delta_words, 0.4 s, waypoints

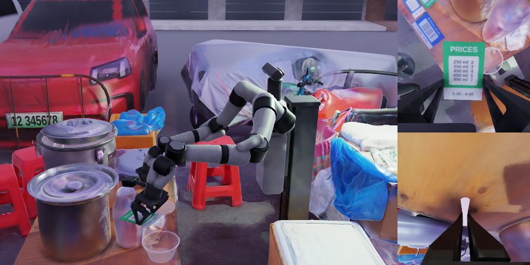R -275 985 1956, -26 93 24, -67 1 -75, 8. L -173 745 1244, -28 95 15, 46 0 89, 79. Base. Camera 999, 0 34 94, 100 0 0

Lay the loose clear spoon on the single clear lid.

R right 4 up 14 near 4 cw 1 tipright 1 close 8 L right 0 tipright 1 close 7 B500500500
